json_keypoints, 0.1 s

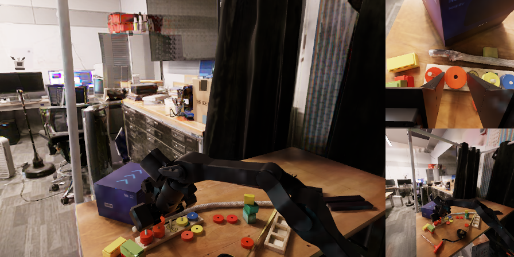R 569 126 69, 55 -3 -83, -5 -100 0, 33. Camera 51 462 506, 71 -65 -27, -68 -73 -2
{"arm": {"points": [502.7, 129.0, 168.6, 570.2, 152.3, 68.6, 567.7, 99.2, 68.7]}}

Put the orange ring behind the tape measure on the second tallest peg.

{"arm": {"points": [502.9, 129.4, 164.5, 570.6, 150.0, 64.8, 568.5, 102.8, 64.8]}}
